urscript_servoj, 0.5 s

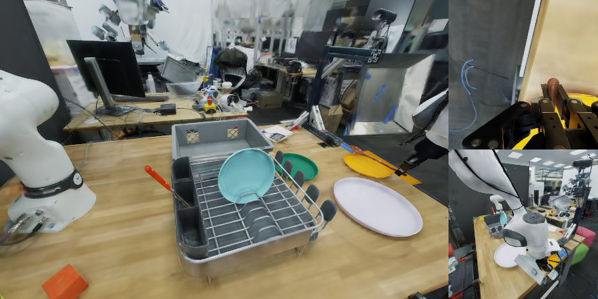R joints -28 33 2 -125 34 168 -70, 517 -266 36, 22 3 -97, -17 99 0, 12. Camera 180 578 496, 80 -24 -54, -28 -96 2
servoj([-0.4858, 0.5801, 0.0358, -2.1838, 0.5856, 2.9299, -1.2138])
rq_move(220)

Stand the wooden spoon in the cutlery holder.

servoj([-0.3333, 0.1442, -0.0671, -2.3876, 0.4773, 2.6798, -0.8317])
rq_move(254)
